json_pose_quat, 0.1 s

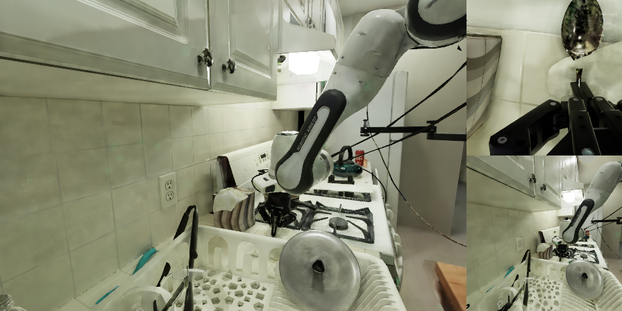R 587 -165 18, 15 -12 -98, -98 -11 -14, 6. Camera 362 529 401, 47 -87 -17, -88 -48 -2
{"arm": {"position": [0.587, -0.165, 0.018], "rotation": [0.006, -0.738, 0.668, -0.096], "gripper": 0.006}}

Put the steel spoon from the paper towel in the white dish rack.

{"arm": {"position": [0.585, -0.164, 0.021], "rotation": [0.006, -0.738, 0.668, -0.095], "gripper": 0.000}}
